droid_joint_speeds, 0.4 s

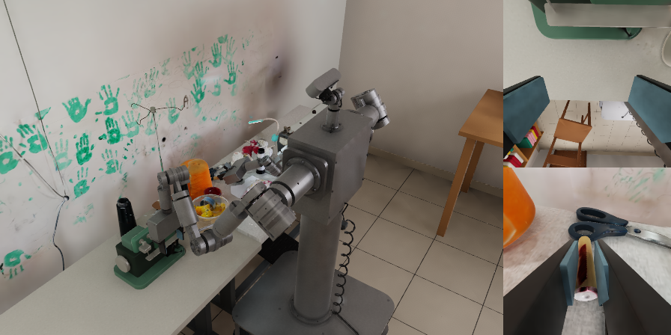R joints 145 -89 -18 41 -8 -31 -75, 629 -157 36, 82 17 -55, 23 -97 4, 14. L joints -122 -87 106 -109 -15 140 -25, 384 424 172, -3 2 -100, 3 -100 -2, 82. Camera -546 1206 1314, 49 -67 -56, -81 -59 0

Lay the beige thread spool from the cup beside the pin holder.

[-0.08, -0.12, 0.01, -0.19, -0.17, -0.12, 0.18, 0.89, 0.00, 0.00, 0.00, 0.00, 0.00, 0.00, 0.00, 0.00]
